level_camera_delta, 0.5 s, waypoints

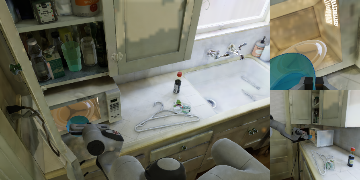R -250 891 709, -32 48 82, 94 28 20, 3. Camera 1033, 0 67 74, 100 0 0

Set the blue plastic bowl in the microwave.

R443515576501504499497
